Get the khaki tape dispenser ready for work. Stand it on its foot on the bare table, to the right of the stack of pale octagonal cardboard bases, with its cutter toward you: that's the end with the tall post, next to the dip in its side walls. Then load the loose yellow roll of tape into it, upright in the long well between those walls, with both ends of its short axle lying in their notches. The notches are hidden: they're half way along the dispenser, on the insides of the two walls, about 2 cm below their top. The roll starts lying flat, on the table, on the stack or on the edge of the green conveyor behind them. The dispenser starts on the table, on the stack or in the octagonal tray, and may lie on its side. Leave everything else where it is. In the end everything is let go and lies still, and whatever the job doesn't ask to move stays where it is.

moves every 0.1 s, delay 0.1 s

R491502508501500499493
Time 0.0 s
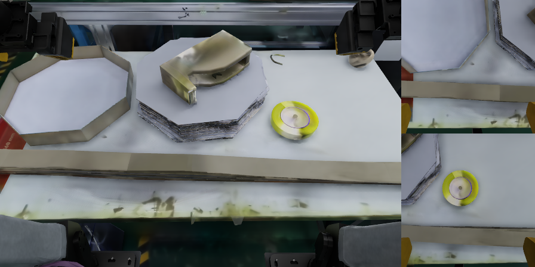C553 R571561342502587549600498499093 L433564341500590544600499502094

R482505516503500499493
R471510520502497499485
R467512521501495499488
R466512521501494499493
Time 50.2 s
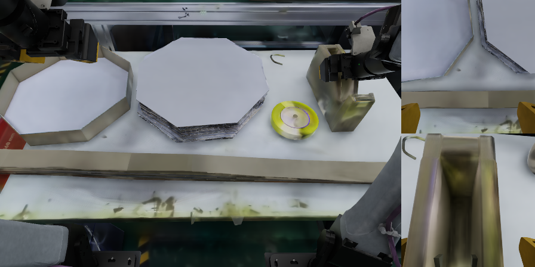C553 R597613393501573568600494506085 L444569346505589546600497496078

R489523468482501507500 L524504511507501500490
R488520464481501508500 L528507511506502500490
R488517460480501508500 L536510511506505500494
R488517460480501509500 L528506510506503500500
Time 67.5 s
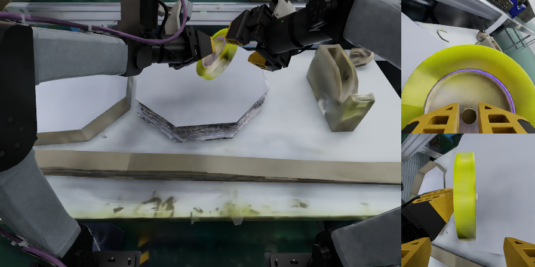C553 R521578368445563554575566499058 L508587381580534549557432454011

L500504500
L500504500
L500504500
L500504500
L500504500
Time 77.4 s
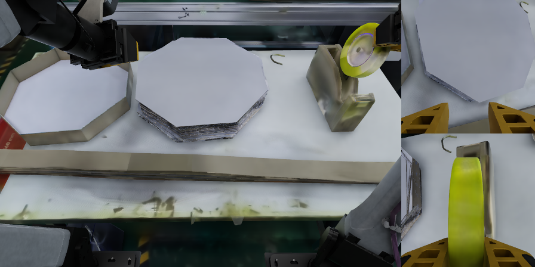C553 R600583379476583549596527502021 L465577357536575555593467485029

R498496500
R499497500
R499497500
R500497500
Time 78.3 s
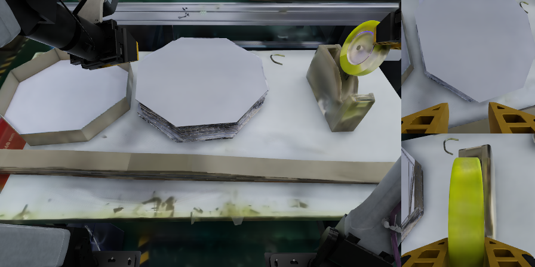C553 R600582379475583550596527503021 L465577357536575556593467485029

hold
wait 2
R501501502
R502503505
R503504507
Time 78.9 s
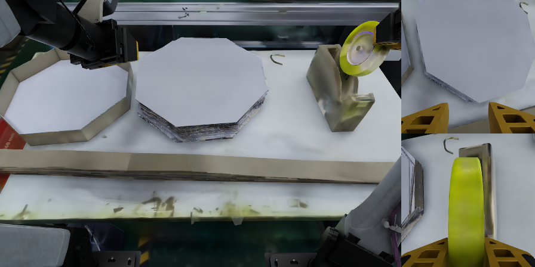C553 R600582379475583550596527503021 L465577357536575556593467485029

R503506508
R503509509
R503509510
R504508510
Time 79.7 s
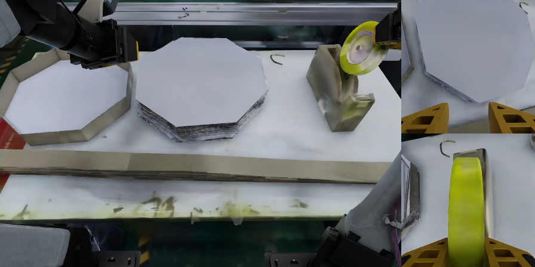C553 R602584382475583550596527503021 L465577357536575556593467485029

R502513504
R503515504
R503515504
R503514505
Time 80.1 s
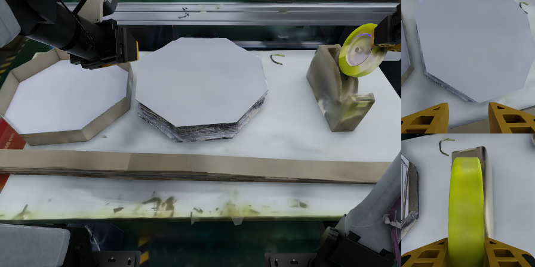C553 R602586382475583550596528503021 L465577357536575556593467485029

R503514504501499498490
R503512504501499497490
R501511504501499494490
R499509503501500491490
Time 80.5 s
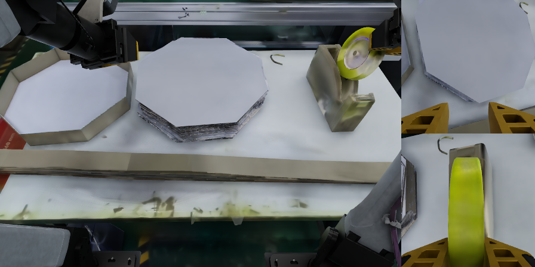C553 R602589383474583549596529503021 L465577357536575556593467485029

R499507502502500487490
R497505502501501484490
R498503501501501485490
R498503501500502486490
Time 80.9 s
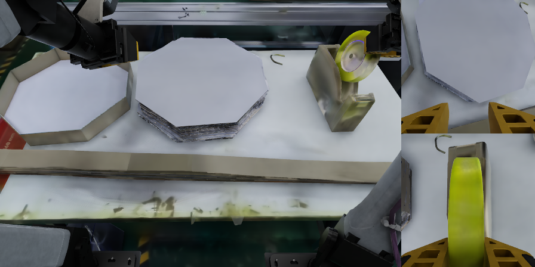C553 R601591383478584550597522504021 L465577357536575556593467485029

R497503500501502486490
R496504500501502486490
R498503500501502488490
R499503500500503489490
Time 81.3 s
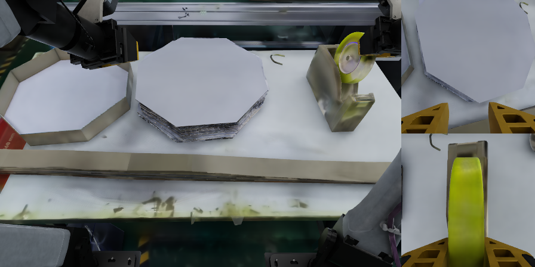C553 R599592383487586550599512505021 L465577357536575556593467485029

R498504500501503490490
R497504499501503489490
R498499500502503490490
R499494501504503491490
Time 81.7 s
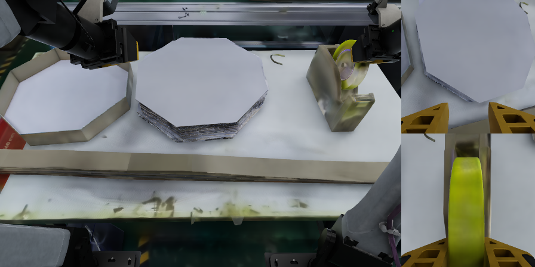C553 R597596383490588547600508505021 L465577357536575556593467485029

R499493500505502492490
R499495499505503492490
R499496499504503493490
R499497500504502494490
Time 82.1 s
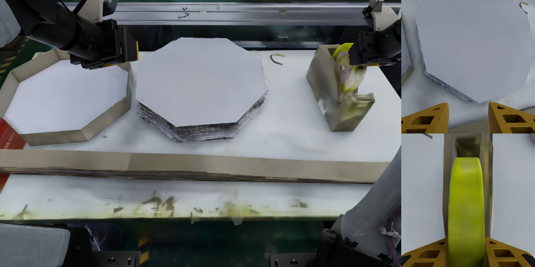C553 R597598382493588548600505505021 L465577357536575556593467485029

R500498501504502494490
R500499501504502495490
R500498502504502495490
R500496502504502495490
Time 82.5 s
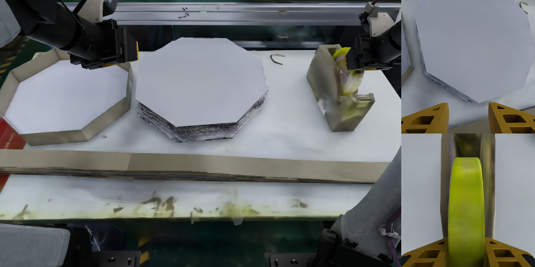C553 R596601382494588547600504505021 L465577357536575556593467485029

R500497502505502495490
R500499502504502495490
R500500501504502495490
R500502500503502496490
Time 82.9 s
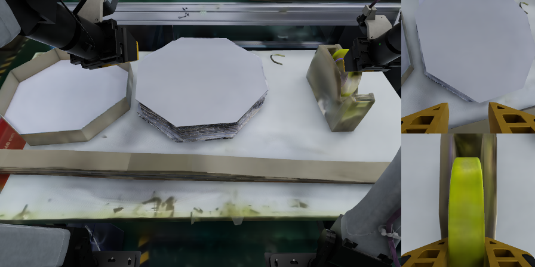C553 R596602382495587549600503505021 L465577357536575556593467485029

R501501499502503496490
R501503498502503496490
R501505498501503496490
R501508498501503496490
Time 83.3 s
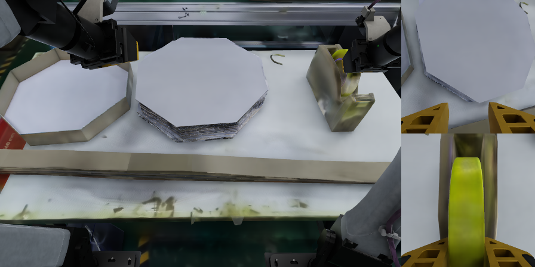C553 R596603383495586550600502506021 L465577357536575556593467485029

R501511498500503497490
R501512498500503497490
R501512498500503497490
R501511498499503497490
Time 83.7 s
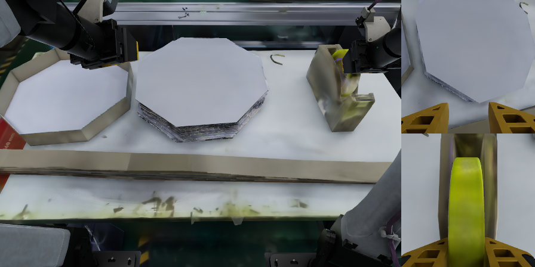C553 R596603383496586551600502506021 L465577357536575556593467485029

R501511499499503497490
R501511499499503498490
R501511499499503498490
R501511499498502498490
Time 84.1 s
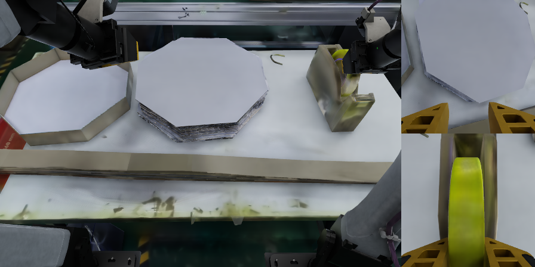C553 R596603383496585552600501505021 L465577357536575556593467485029

R501511499498502498490
R501511499498502498490
R501508498498502498528
R500504497498502498528
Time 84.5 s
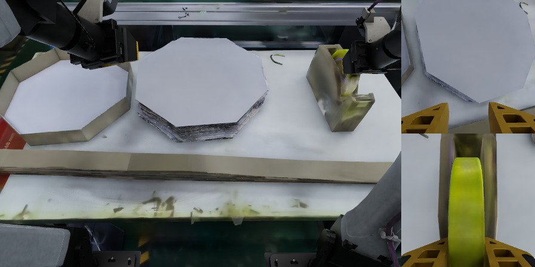C553 R596603383496585553600501505024 L465577357536575556593467485029

R499506494496502498523
R500504493496501499500
R500500488495501499500
R500496483494501500500
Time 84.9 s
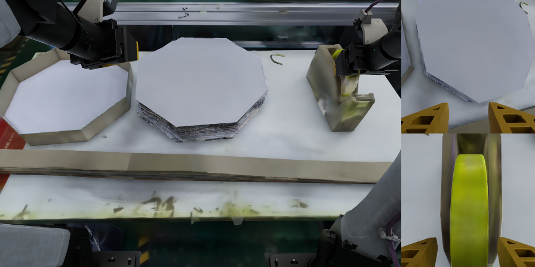C553 R595604382496586552600501505047 L465577357536575556593467485029

R498489474493500500500
R497481468492500501500
R497464461494500500500
R498448457496499500500
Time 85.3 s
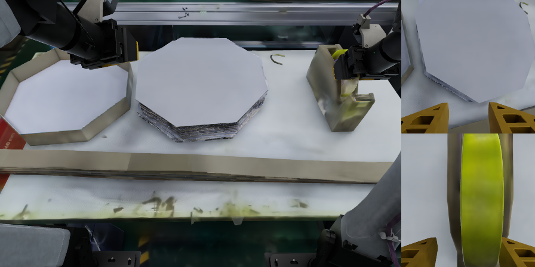C553 R592605376493590544600506505047 L465577357536575556593467485029

R507429466504500496500
R514417476510501493500
R510438483508501494500
R504463487504500497500
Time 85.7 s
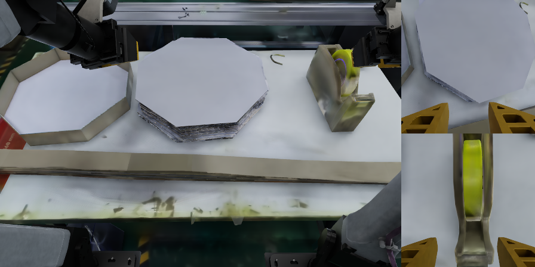C553 R595587371497587549600501503047 L465577357536575556593467485029

R500487488
R500494490
R501493492
R501492493
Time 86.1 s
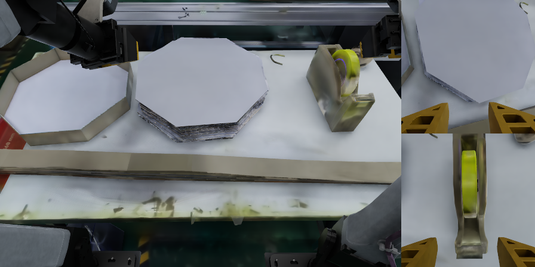C553 R595583369498587550600501503047 L465577357536575556593467485029

R502491495
R501491497
R500492499
R499495499
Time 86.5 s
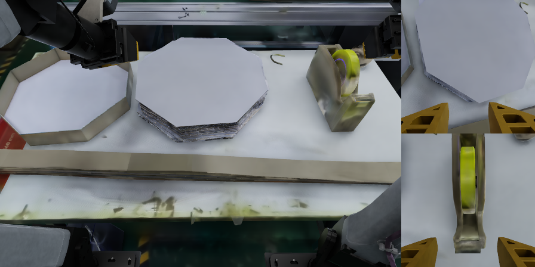C553 R596582368498587549600500503047 L465577357536575556593467485029

R499496499
R499496500
R500498500
hold
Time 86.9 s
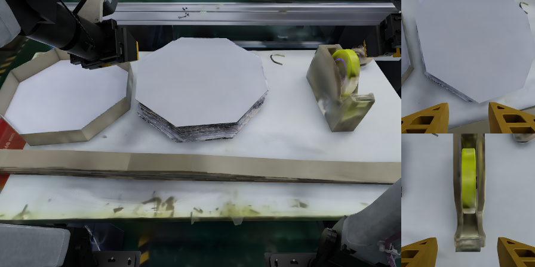C553 R596580367499586550600500503047 L465577357536575556593467485029

hold
hold
hold
hold
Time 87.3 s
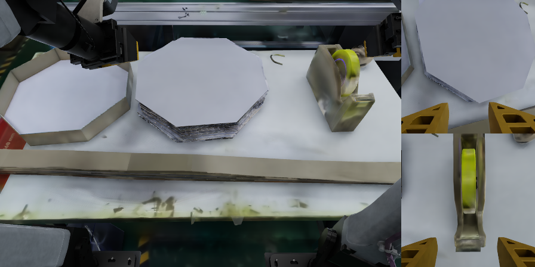C553 R596580367498586551600500503047 L465577357536575556593467485029

hold
hold
hold
hold
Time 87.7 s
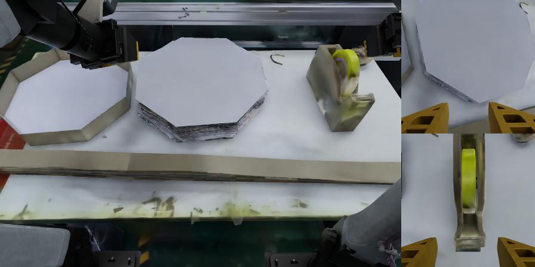C553 R596580367499586551600500503047 L465577357536575556593467485029

hold
hold
hold
hold
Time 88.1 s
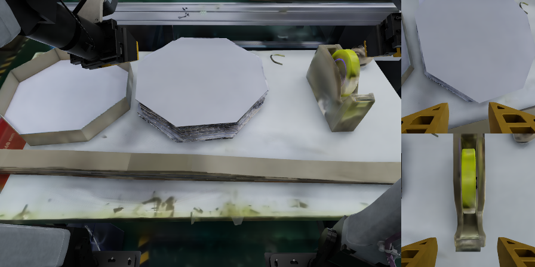C553 R596580367499586551600500503047 L465577357536575556593467485029

done
